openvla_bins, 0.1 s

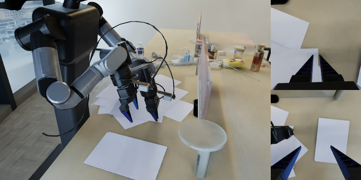R -3 107 966, 37 86 36, -24 46 -85, 103. L 116 153 1147, 33 87 37, -24 46 -86, 23. Camera 694, 0 -88 -47

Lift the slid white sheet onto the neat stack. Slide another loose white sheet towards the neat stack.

128 128 128 128 128 128 255 128 128 128 128 128 128 58
